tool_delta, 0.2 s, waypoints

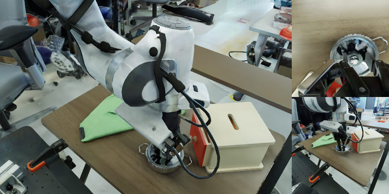R 45 512 408, 0 100 -2, -69 1 72, 41. Camera 557, 0 63 77, 100 0 0

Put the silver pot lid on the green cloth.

R494498500499499499501
